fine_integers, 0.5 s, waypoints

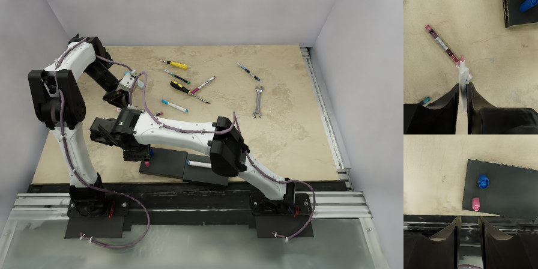R 137 162 95, 35 5 -94, 0 -100 -6, 24. L 341 237 95, -29 -58 -76, -94 30 14, 12. Camera -186 -36 830, 49 -1 -87, -1 -100 0
13708,16173,9493,-30384,206,-5451,2449,34140,23711,9492,15125,-19635,3922,1175

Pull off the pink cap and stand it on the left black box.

17514,10515,13089,-30860,196,-5448,2550,34144,23711,9495,15134,-19622,4031,0
